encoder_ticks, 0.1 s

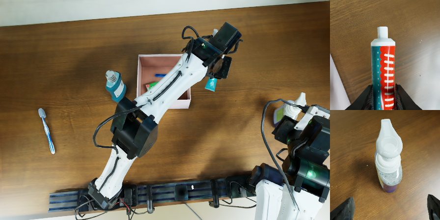R joints -29 24 33 -52 4 2, 163 -352 175, 62 -41 -67, -54 -84 2, 69. L joints -47 129 125 -58 -2 -23, 381 -148 159, 34 -31 -89, -41 -90 15, 20. Camera -3 45 865, 33 -1 -94, -8 -100 -1
1716,2317,2424,1455,2088,2076,69,1510,3517,3467,1385,2023,1785,20

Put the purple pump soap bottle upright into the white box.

1674,2273,2356,1508,2055,2059,70,1483,3671,3593,1337,1938,1708,13
